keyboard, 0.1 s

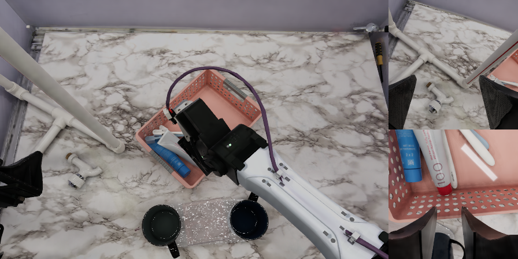R 33 650 168, -22 92 33, 73 -7 68, 33. L -333 484 115, -4 20 98, 96 -27 9, 86. Camera 756, 0 94 34, 100 0 0

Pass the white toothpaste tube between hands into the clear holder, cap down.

R> a2 f6 w1 q1
